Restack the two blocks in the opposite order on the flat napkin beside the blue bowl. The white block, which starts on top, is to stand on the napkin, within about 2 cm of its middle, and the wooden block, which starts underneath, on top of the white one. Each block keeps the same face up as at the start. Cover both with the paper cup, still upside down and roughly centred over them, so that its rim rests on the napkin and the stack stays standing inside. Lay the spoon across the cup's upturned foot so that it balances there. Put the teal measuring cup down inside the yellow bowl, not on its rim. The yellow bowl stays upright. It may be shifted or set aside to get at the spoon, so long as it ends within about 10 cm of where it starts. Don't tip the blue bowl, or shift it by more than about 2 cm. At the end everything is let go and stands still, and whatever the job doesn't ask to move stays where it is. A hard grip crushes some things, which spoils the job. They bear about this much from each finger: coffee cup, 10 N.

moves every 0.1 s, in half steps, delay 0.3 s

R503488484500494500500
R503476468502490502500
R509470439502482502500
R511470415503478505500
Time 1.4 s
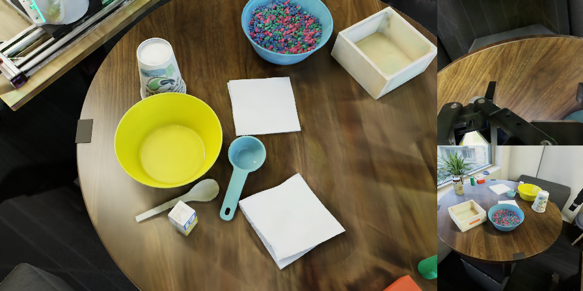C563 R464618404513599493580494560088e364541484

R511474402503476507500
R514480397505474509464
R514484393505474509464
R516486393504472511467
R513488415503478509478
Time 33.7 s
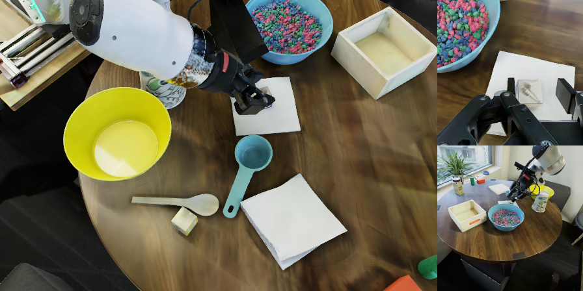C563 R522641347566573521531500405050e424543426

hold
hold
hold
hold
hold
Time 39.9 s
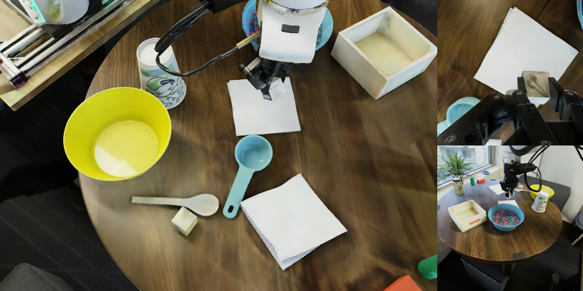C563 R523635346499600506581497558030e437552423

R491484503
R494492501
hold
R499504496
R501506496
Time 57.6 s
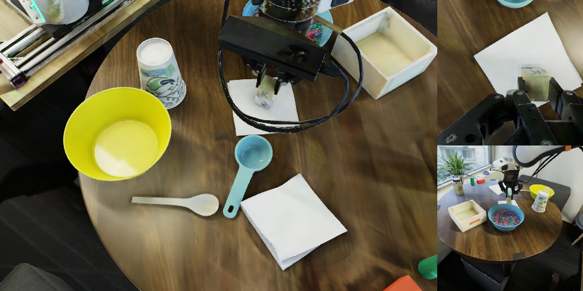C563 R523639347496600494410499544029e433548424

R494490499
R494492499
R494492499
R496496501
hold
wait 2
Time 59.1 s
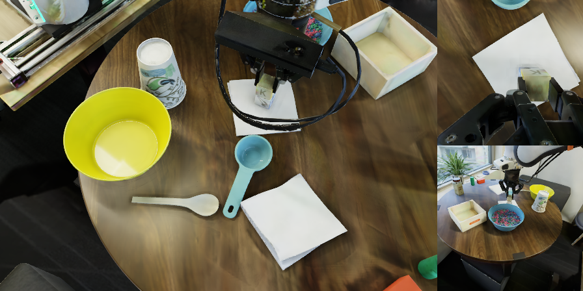C563 R522638347496600493411500545029e432547425

R499512504
R500508502
R500506500
R500506500500500502523
R500508500500500502523
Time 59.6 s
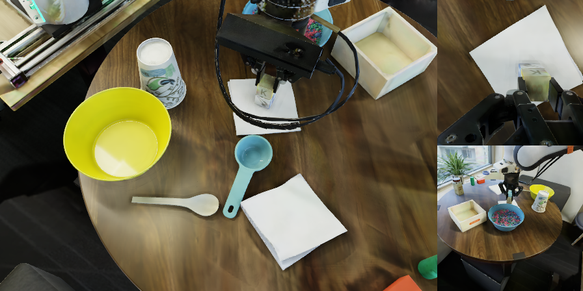C563 R523640349496600493411500545029e432547425

R500508500500500502523
R500506500500500500515
R502486500500500500506
R502466500
R486436502500506500500
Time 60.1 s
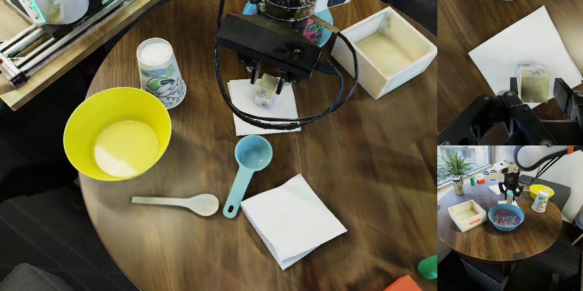C563 R522641349496600493411500545048e432547425

R471412505502514500500
R439408512504528501500
R418414514508538499500
R403434520508542499536
R396454527511544498536
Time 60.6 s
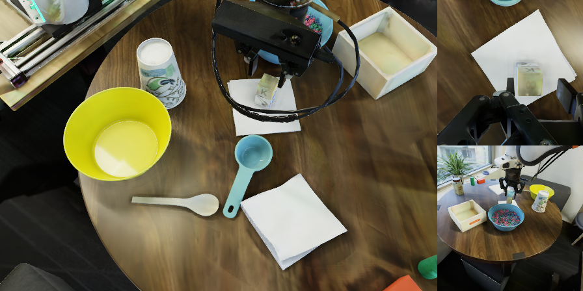C563 R521634349497600491413501549052e429545427

R414472528511536498533
R415480532511534498523
R413482534511536498513
R424484530509532497500
R418482530509534495500
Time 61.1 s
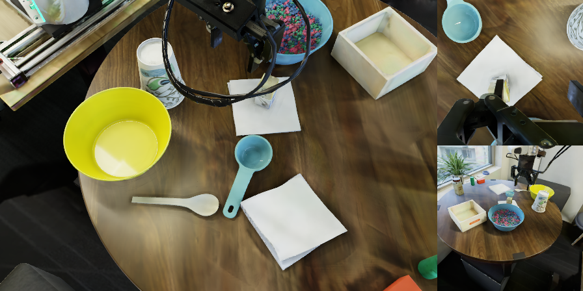C563 R506622349497600493427502568078e420538433

R413480532509536495500
R426482528509532495500
R424488528507532495500
R429494526507532493500
R435498525507530493500
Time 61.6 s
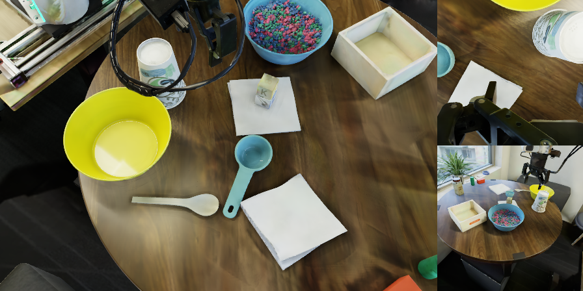C563 R491620352497600496444501583088e411534439

R446506521507526493500
R460512518505522493500
R473516514503518492500
R482514511503514492500
R490510508503510494500
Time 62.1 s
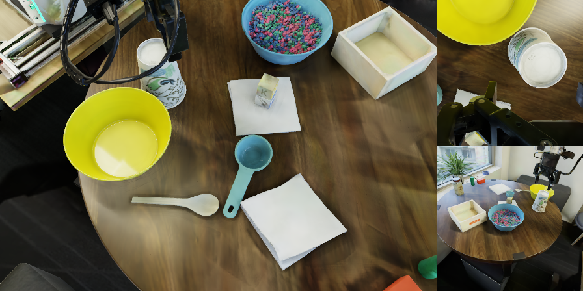C563 R478619355497600499460500591088e403532445

R495508505503508494500
R500508502503506494500
R500512500503506494500
R500512500503506494500
R502508500503504494500
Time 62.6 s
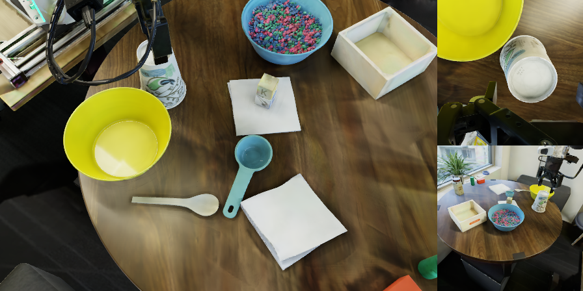C563 R474623356497600499466500594088e401531447

R504502499503504494500
R506498499503502494500
R506496499503502494500
R506494499503502494500
R506494499503502494500
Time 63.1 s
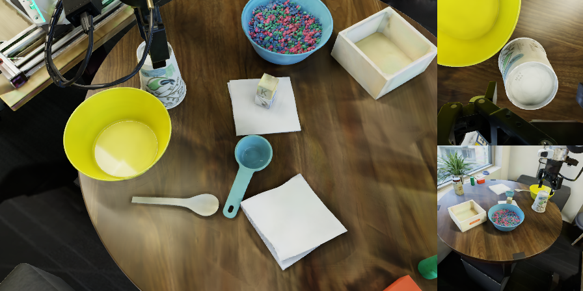C563 R474625357497600499468500595088e401531447

R505494497
R505496497
R504496499
R504498499
R504498499
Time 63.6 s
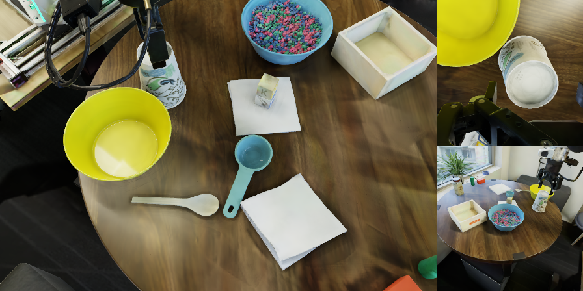C563 R474625357499600500470499595088e401531447

R504498499
hold
hold
hold
hold
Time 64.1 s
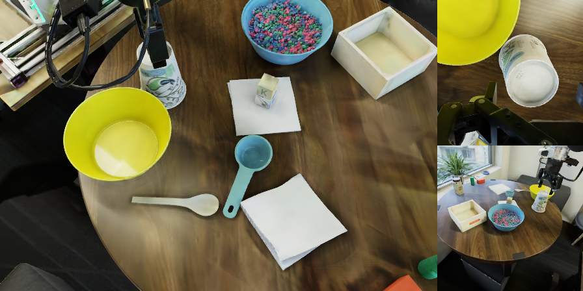C563 R474625357500600500469500595088e401531447

hold
R498516498
R499528496
R499538496500500500478
R501542496500500500478
R500540500500500500481
R500534502498500500491
R500528502
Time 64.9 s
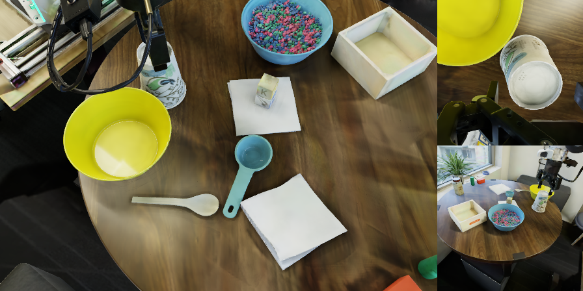C563 R474627356500600501469499595079e401531446

R497524504
R497524504
R497524504
R497524504
R497526504
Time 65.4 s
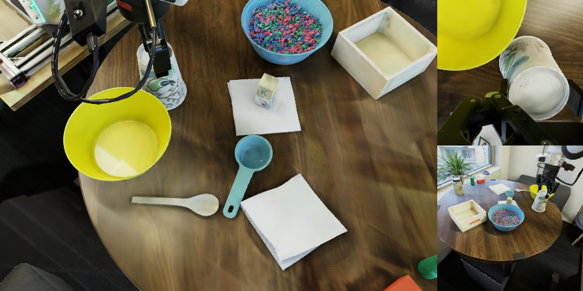C563 R475631356500600501469499595065e403532445

R497528504
R497532504
R497530504
R495530503
R495530503
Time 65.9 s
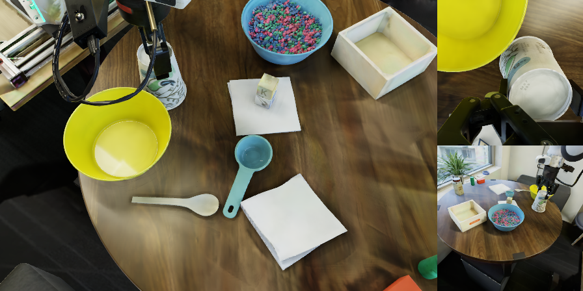C563 R475633356500600500469500595065e403532445

R495528503
R495498503
R495468503
R510434500500506500500
R525402498500512500500
R551394499502528500500
R573402498502542500500
R586424497504550503500
R593446492503552505500
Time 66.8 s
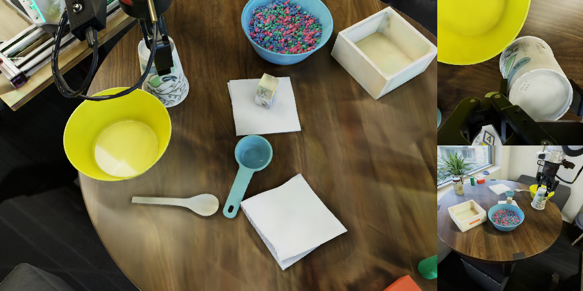C563 R477626354501600499471501596065e403532445

R577468489505542505500
R578474485505542505500
R580472483505544505500
R567472487505538505500
R575468489505540505500
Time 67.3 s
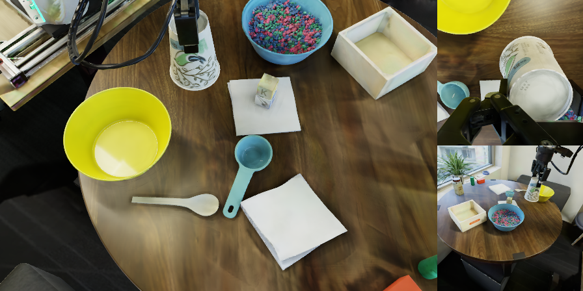C563 R492614354503600498496502600065e408533442

R579468487503544505500
R569470490503540505500
R573476488503540505500
R569482488503540505500
R565486487503538505500
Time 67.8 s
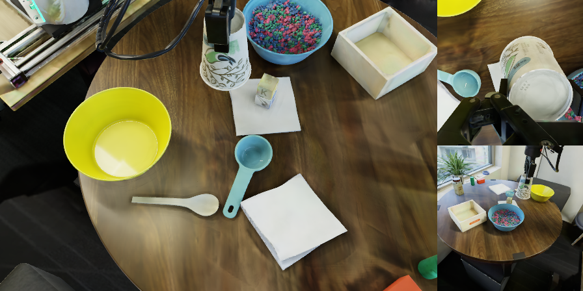C563 R505611351502600499520501598065e417537435

R557496489503534505500
R546502490503530505500
R536504492503526505500
R527504495503522505500
R517498497503518505500
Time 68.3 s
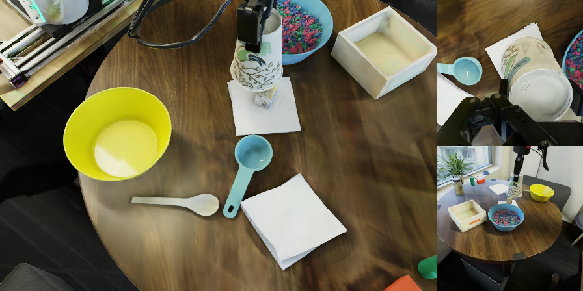C563 R518610350503600499539500592065e425542429

R508500499503514505500
R504502503503512505500
R499504504503510505500
R499506504501510504500
R499504504501510504500
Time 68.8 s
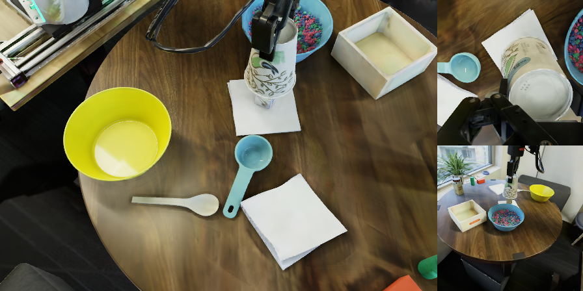C563 R523612348502600499547500588065e430545426

R499500504502508502500
R500496502502508502500
R498494502500508502500
R498492502500506502500
R498492502500506502500
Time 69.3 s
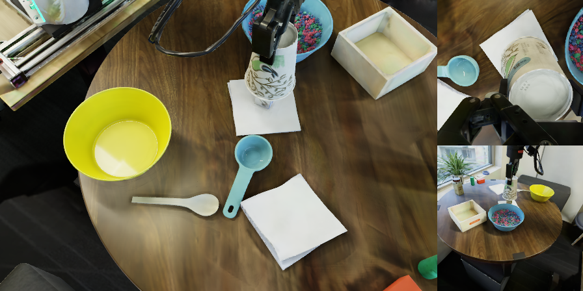C563 R523615348501600500549499587065e431546426

R498492502500506502500
R498492502
R498494502
R496496501
R494498501
